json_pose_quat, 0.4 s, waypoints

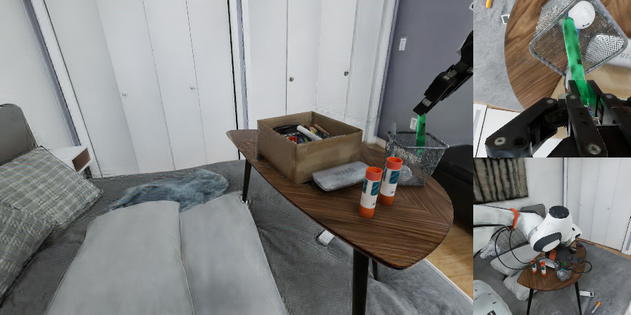R 422 -80 179, 45 19 -87, -33 94 4, 16. Camera 34 463 335, 87 -25 -42, -31 -95 -6
{"arm": {"position": [0.422, -0.080, 0.179], "rotation": [0.248, -0.157, 0.954, 0.061], "gripper": 0.016}}

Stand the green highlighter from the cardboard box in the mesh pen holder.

{"arm": {"position": [0.424, -0.082, 0.143], "rotation": [0.263, -0.152, 0.951, 0.062], "gripper": 0.000}}
